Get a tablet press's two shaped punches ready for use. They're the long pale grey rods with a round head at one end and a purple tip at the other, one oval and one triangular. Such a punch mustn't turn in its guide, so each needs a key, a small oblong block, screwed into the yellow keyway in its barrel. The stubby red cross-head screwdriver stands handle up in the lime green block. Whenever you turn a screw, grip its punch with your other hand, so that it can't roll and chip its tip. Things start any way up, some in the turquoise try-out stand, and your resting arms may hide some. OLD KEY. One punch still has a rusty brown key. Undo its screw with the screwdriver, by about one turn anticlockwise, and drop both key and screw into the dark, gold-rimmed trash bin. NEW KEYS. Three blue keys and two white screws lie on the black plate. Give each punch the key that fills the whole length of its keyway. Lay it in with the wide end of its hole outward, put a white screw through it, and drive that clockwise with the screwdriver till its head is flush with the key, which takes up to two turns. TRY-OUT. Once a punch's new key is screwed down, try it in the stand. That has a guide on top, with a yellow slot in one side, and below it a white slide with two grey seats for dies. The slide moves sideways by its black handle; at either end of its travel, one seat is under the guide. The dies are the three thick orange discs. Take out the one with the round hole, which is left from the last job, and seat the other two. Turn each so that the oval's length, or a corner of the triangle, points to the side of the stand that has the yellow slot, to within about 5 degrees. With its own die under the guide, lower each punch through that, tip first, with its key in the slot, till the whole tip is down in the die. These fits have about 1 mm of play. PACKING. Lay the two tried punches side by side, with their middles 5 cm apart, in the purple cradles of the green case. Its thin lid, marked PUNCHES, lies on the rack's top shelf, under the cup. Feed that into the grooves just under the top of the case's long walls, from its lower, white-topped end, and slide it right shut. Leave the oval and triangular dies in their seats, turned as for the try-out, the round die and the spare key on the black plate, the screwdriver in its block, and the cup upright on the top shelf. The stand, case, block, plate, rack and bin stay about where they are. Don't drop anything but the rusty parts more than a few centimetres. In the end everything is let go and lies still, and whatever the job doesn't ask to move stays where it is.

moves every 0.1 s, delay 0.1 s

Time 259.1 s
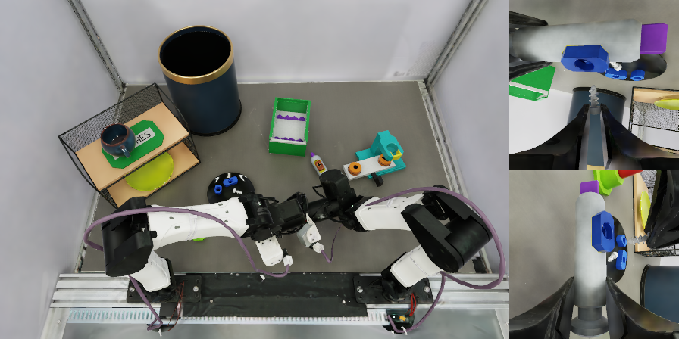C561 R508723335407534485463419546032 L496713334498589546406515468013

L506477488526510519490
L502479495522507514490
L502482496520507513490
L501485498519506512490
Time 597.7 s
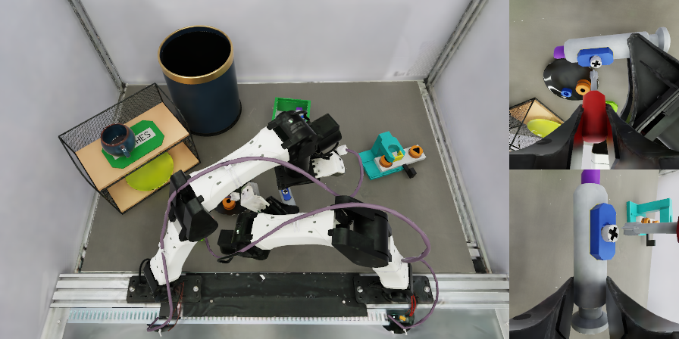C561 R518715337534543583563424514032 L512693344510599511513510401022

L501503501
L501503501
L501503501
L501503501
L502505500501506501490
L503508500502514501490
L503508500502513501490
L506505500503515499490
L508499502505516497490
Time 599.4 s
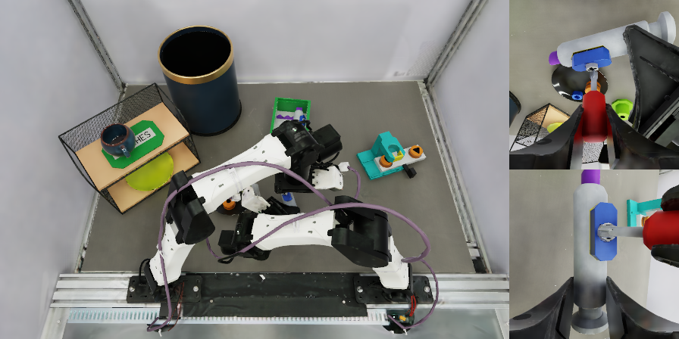C561 R518715337535544583563423514032 L512697343507599510494511401022

R498498501 L508500503502502496490
R498498501 L508500503502501496490
R498498501 L508500503502501496490
R498498501 L507499503501501497490
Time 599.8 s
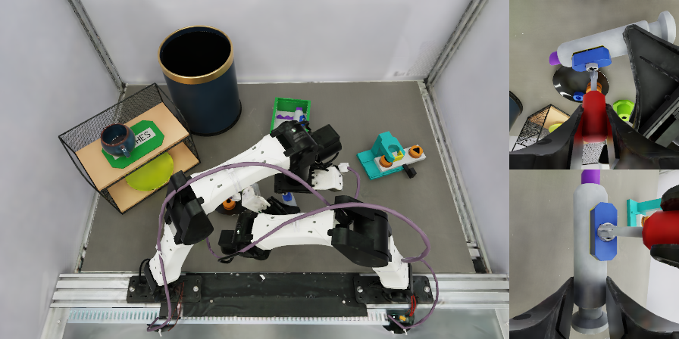C561 R518715337535544583563423514032 L512697343508599511493512401022

R498498500 L507499503
R497498500 L506499503
R497498500 L506499503
R497498500 L506499502
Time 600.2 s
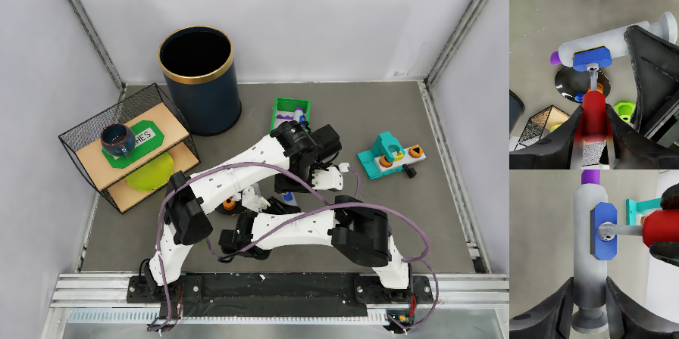C561 R519715337535544583562423514032 L512697343509599512492512401022

R497499500 L505499502
R497500500 L505500501
R498500500 L503502501
R498500500 L502503500
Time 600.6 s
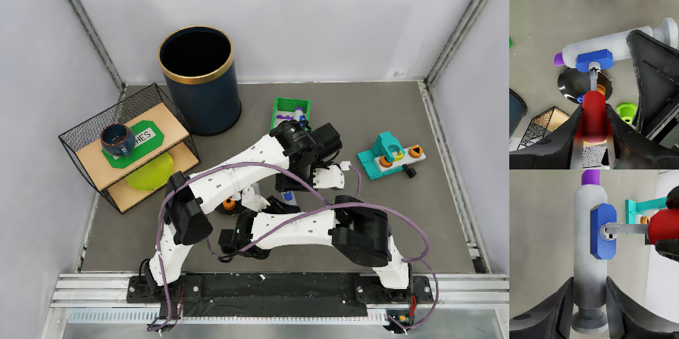C561 R518715337535544583562423514032 L513696344511598513492514401022

L499504498
L499503498
L499503498
L499503498
L498503497
L498502497
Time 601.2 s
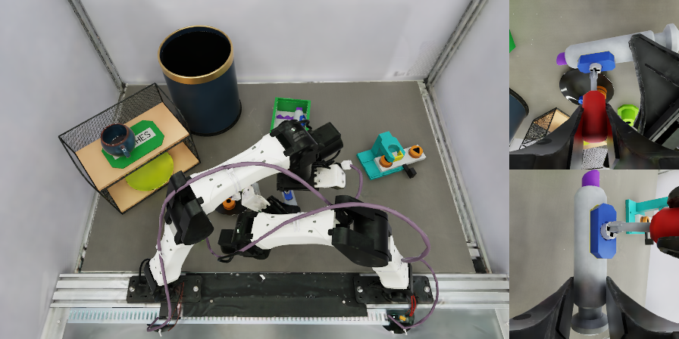C561 R518715337535544583562423514032 L514697345511598513492514401022

L498502497
L498502497
L499502496500502501490
L501502494500505501490
L501501493500505501490
L501500492500505501490
L501500492500504500490
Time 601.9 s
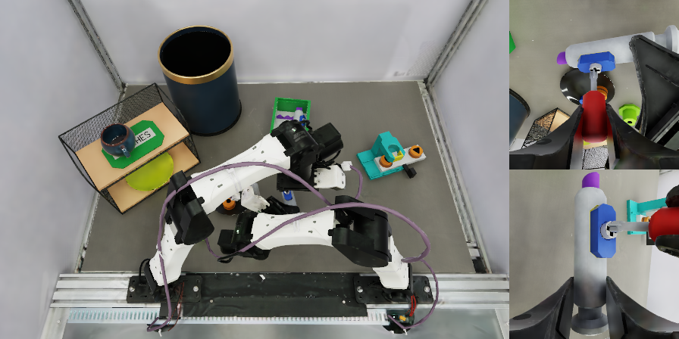C561 R518715337534544583563424514032 L514697345511599513491514401022

L501499491500503500490
L501498491
L501497491
L501497491
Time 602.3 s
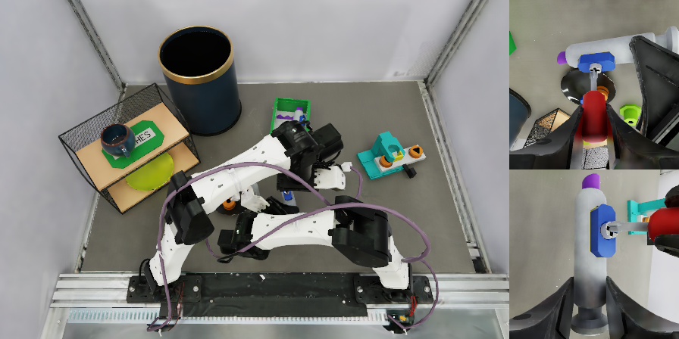C561 R518715337534544583563424514032 L514697345510599513490515402022

L501497491
L501498492
L501500493
L501501495
L501502496
L500502496
L500501496
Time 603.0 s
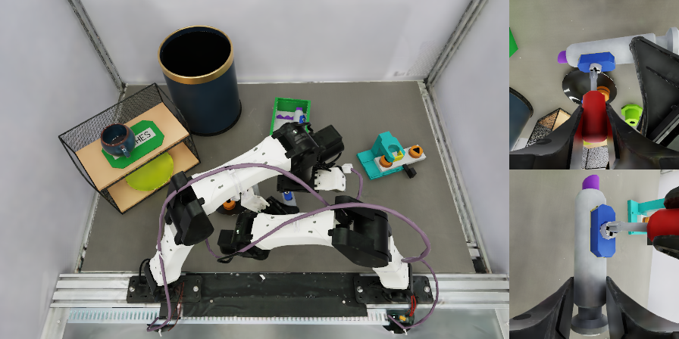C561 R518715337534544583563424514032 L514698345510598514489516402022

L499500496
L498499495
L498499495
L497499495
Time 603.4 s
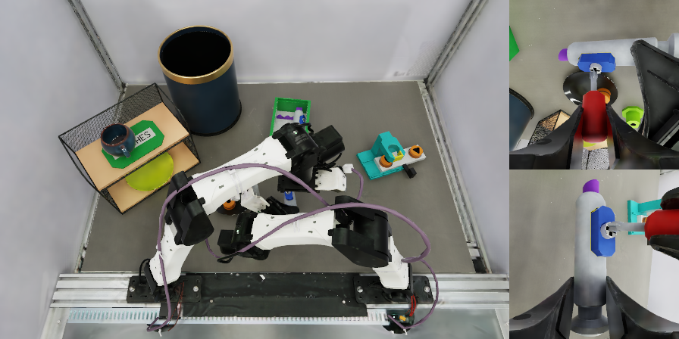C561 R518715337534544583563424514032 L515698345511598515488516402022

L497499495
L497498495
L497498495
L497498495
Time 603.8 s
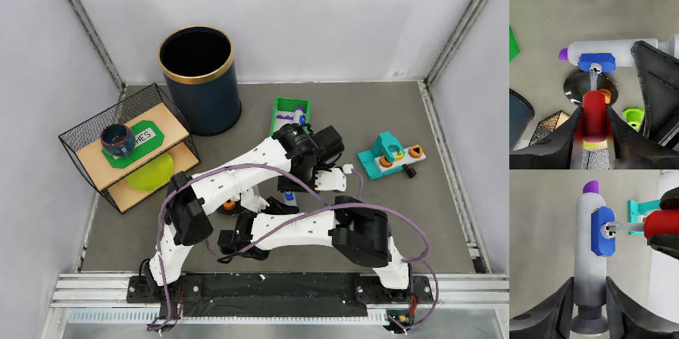C561 R518715337534544583563424514032 L515698345512598515488516402022

L497498495
L497499495
L497499496
L497499496
L497499496
L498499495497496501490
L500500494496491502490
L500499494497492502490
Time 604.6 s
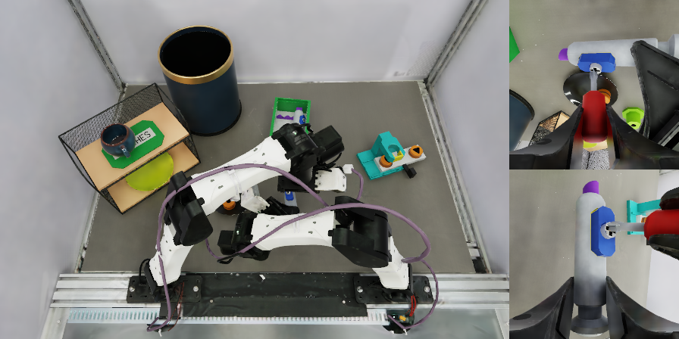C561 R518715336534544583563423514032 L515698345512598514489516402022

L501499494497493501490
R501503499 L499503500500495503490
R502507496496503501490 L496503511504495504490
R502508495495503501490 L494502518507494505490
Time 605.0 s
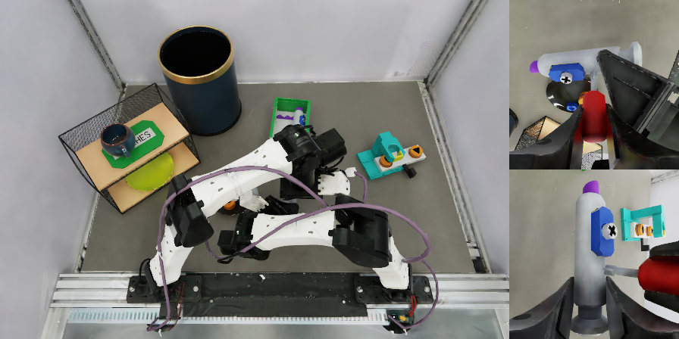C561 R517712338532539586562422512032 L516697337514599504491506401022

R502509495495503501490 L494501521508495505490
R502509495495503501490 L494501521508495505490
R502509495495503501490 L494501521508495505490
R502508496495503501490 L494502522509495504490
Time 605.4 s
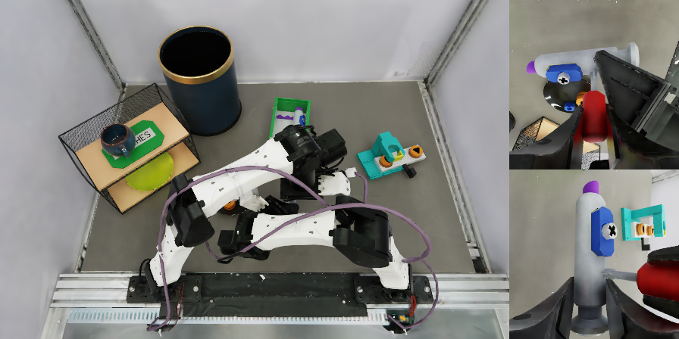C561 R517713338533540585563423512032 L516697337513599504492505400022

R502507497497502500490 L494502522509496504490
R502505498 L495502520509497503490
R501503499 L496503520508498502490
R501502500 L497503519508498502490
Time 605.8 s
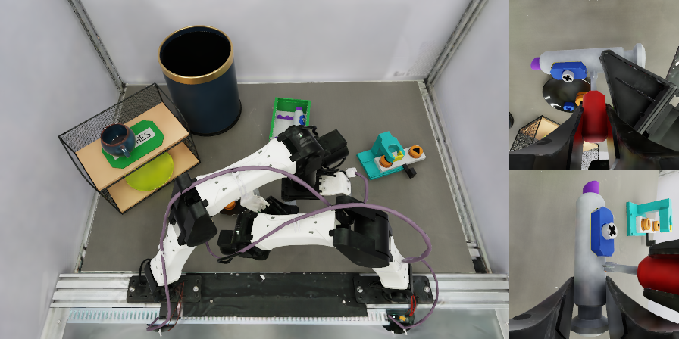C561 R517714337534543584564424513032 L516698338511599504493505400022

R501502500 L497503519508498502490
L497503518508498502490
L497502518508498502490
L497502518508498502490
L496502518508498502490
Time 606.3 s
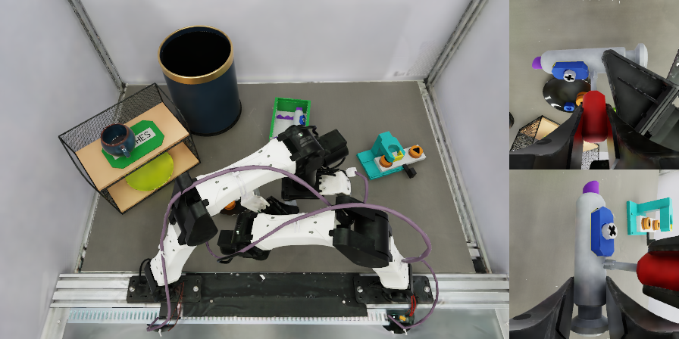C561 R517714337534543583564424513032 L516698338511599505493506400022

L496502516507499502490
L497502513506499502490
L497501512506499502490
L496500512506499502490
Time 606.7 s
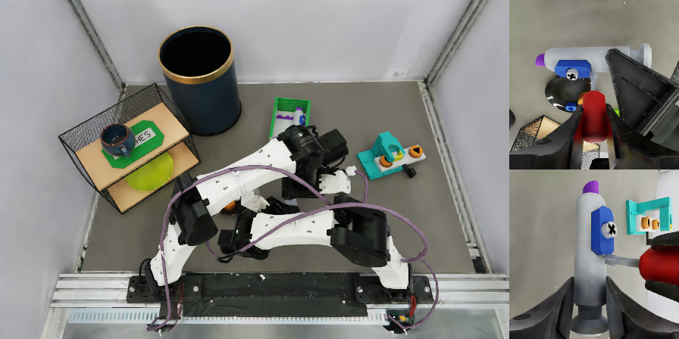C561 R518715337535543583563424513032 L517699339512599506494507400022

L496500512505499502490
L496500511505499502490
R500498499 L497499511505499501490
R500498499 L497499511505499501490
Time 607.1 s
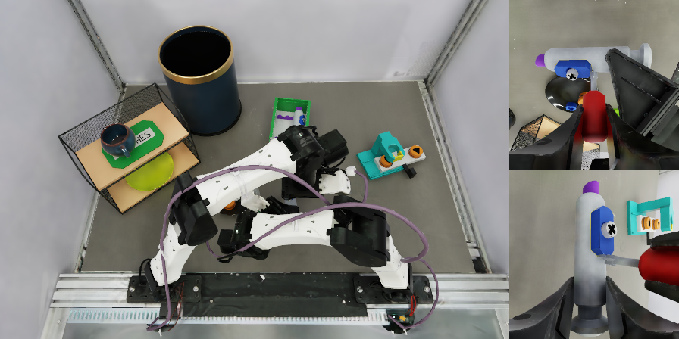C561 R518715337535543583564424513032 L516699339511599507494507400022

R501498499 L497499510505499501490
R501498499 L498499510505499501490
R501497499 L498499510505500501490
R502497499 L498498510505500501490
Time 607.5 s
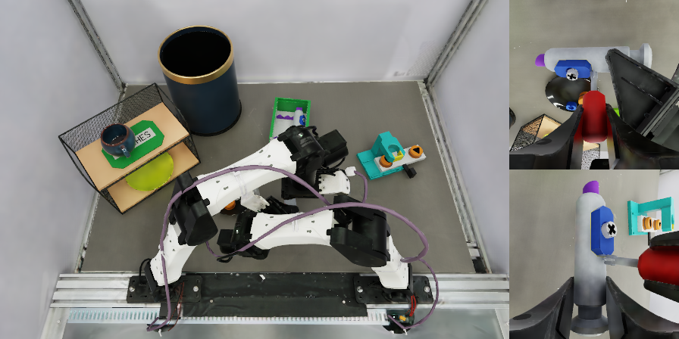C561 R517715337534543583564424513032 L516699340511599507494507400022

R502497499 L498498510505499501490
R502498499 L498498510505499501490
R502498499 L498498510505500501490
R502498499 L498498510505500501490
R502498499 L498498510505500501490
R502498499 L498498510505500501490
R502498499 L499499505505500501490
R502498499 L500499500505500501490
R502498499 L499492501505499501490
R502498499 L499483501504500500490
R502498498 L499475502504500499490
R502499498 L498470502503500499490
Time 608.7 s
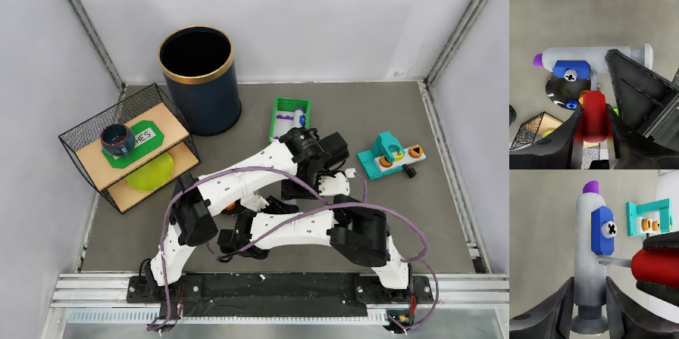C561 R518714338535541584563423512032 L516698340509599509494510401022

R500501497 L498477501
R498502498 L499487499
R498502498 L500496494497501500490
R497500500 L503500489494502499490
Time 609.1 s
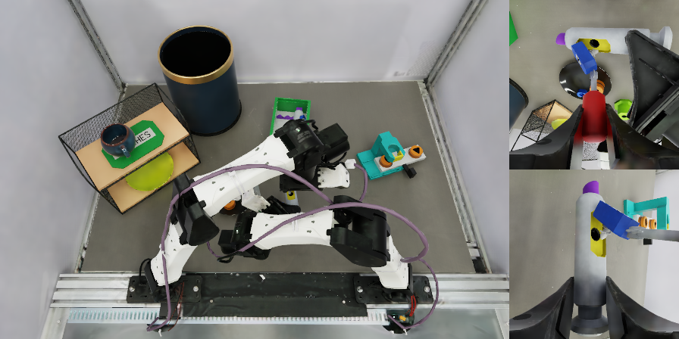C561 R519715336536544583562423514032 L513692345507598519496519402022

R497499502 L508501483491503497490
R497498504 L510502479490504496490
R498498505 L511502477489504495490
R498498505 L509503478489503496490
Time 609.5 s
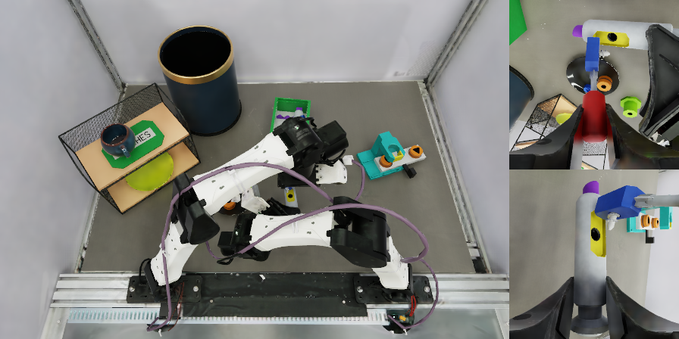C561 R518715336535544582562423515032 L513692346506597521497522402022

R498498504 L507503480489503496490
R498498504 L507502481490502496490
R499497504 L506501485492502497490
R499498504 L505500489495502497490
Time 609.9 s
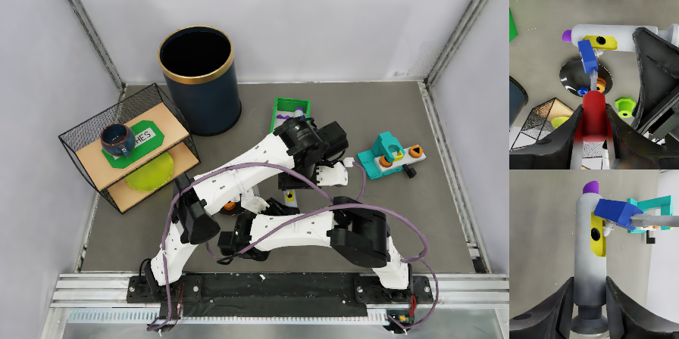C561 R518715336535543583563423514032 L514693343508599514496515401022

R500499502 L503499494497501498490
L500498498
R501502499 L499498500
R501503499 L499498501
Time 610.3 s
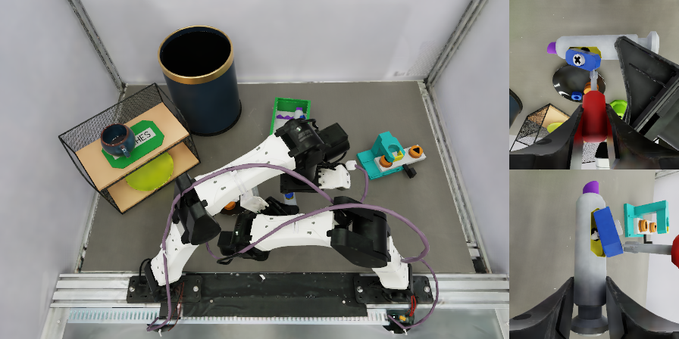C561 R517714337534541585563423513032 L515693341509599511495512401022

R501503499 L499498501
R501503499 L499498501
R501503499 L499498501
R501503499 L499498501
R501502499 L499498501
R501502499 L499498501
R501502498 L499498501
R501502499 L499498501
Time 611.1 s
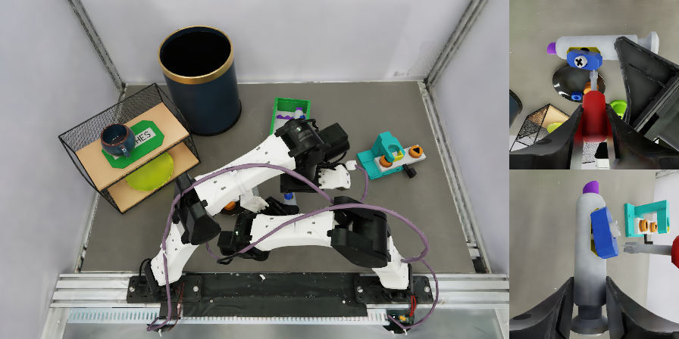C561 R517714337534542584563423513032 L515693341509599511495512401022

R501502499 L499498501
L499498501
L499498501
L499498501
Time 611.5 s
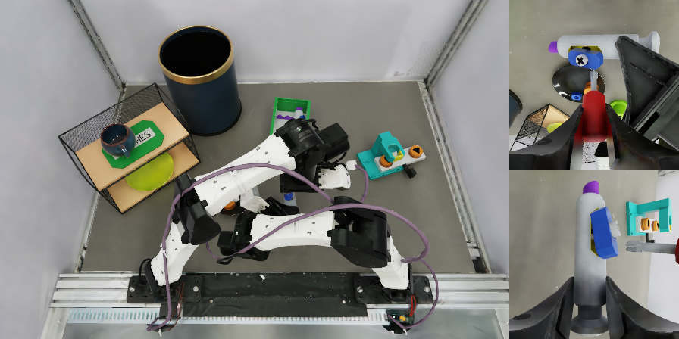C561 R517715337534543584563424513032 L515693341509599511495512401022

L499498500
L485493501
L471488501501499499490
L472488500
L470475505506496492490
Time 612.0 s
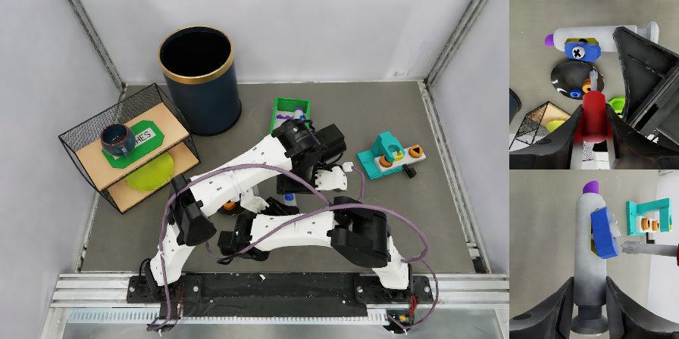C561 R517715337534543584563424513032 L509691340508599511495511401022

L473466511509494486490
L465463511510491484490
L460456512511488481490
L460464509508488483490
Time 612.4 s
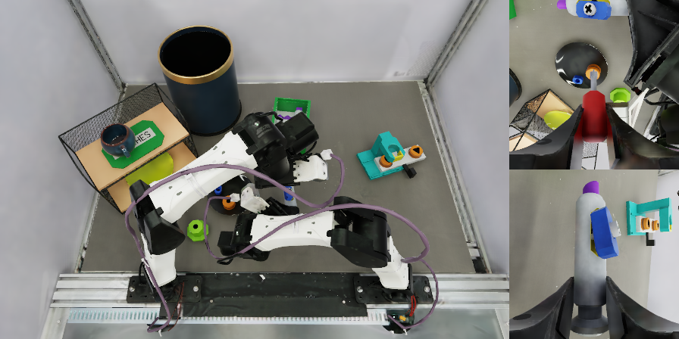C561 R518715337534543584563424513032 L498679342522595521504520402022

L462475506505488486490
L465486504501489489490
L481498503498492493490
L480503500496492494490
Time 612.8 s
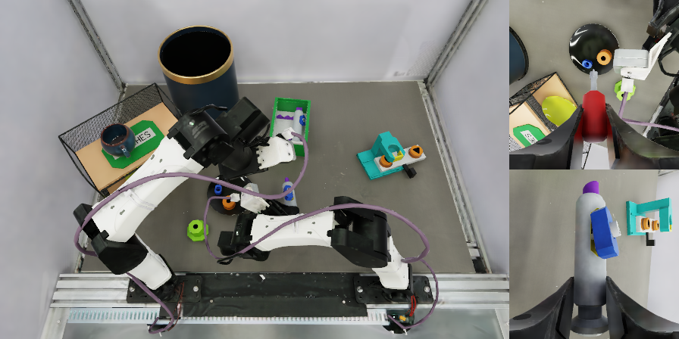C561 R517715337534543584563424513032 L483669343530590530519525405022

L477506497494492495490
L466508494492490495490
L474505496494491496490
L475511491493492498490
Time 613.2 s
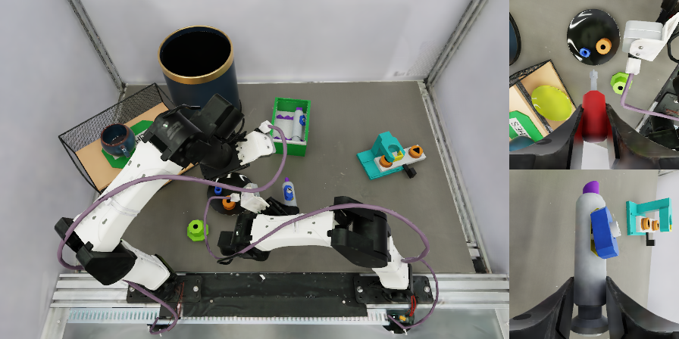C561 R517715337534543584563424513032 L473669343531590532530522407022

L475520488490492501490
L468529487486490502490
L476523491488491502490
L479526490488492503490
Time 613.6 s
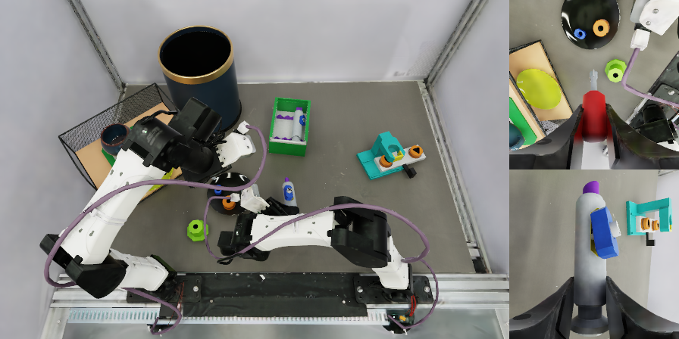C561 R517715337534543584563424513032 L462673340526592528540516410022

L482531487487492504490
L479539486485491505490
L479543486485489506490
L482544487486488507490
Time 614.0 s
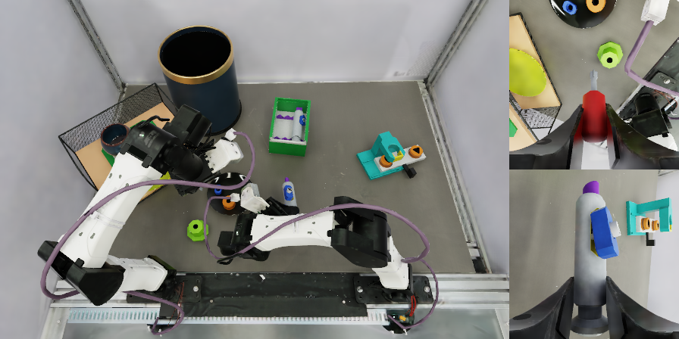C561 R517715337534543584563424513032 L456682336519596520545510411022

L487543488487489507490
L490544492488488508490
L491546494489487509490
L491547495490487510490
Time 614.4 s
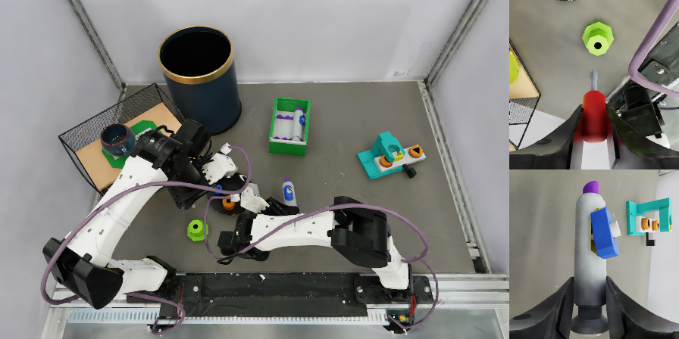C561 R517715337534543584563424513032 L452694331510599509551502414022

L493547496491487510490
L496543499492489509490
L498537500494491508490
L499532500495492506490
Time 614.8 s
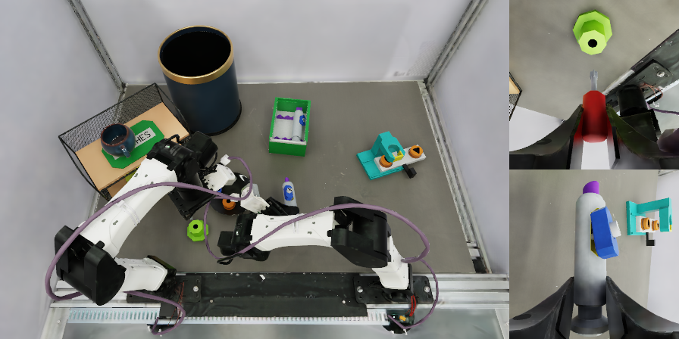C561 R518715337534543584563424513032 L450705329502600501559500419022

L499524500496494505490
L499521499497495504490
L499520500497496504490
L498520498497497504490
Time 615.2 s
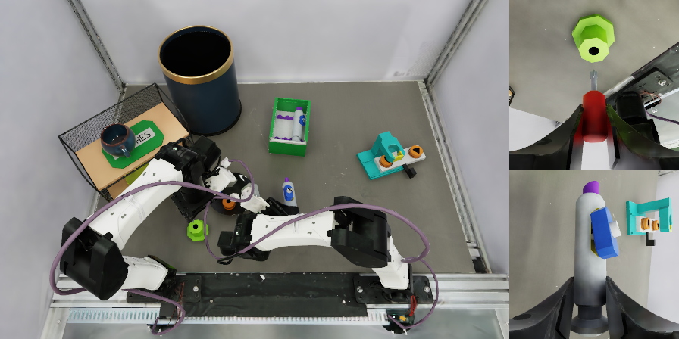C561 R518715337534543584563424513032 L450710330500600501562501421022

L498520498496497504490
L498519498496498503490
L499519498496498503490
L499518497496498503490
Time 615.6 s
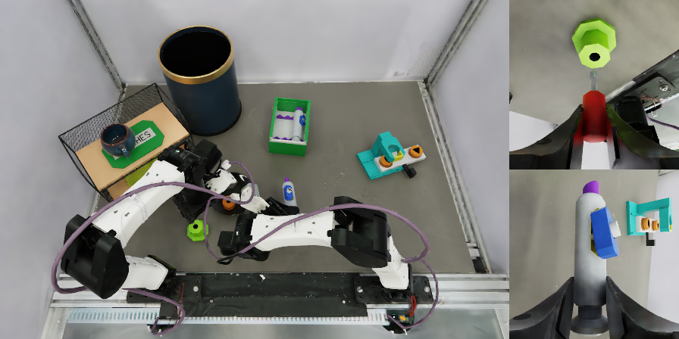C561 R518715337534543584563424513032 L450713330499600500562501422022

L498515497496498503490
L498512497496498503490
L498510496496498503490
L498510496496498503490
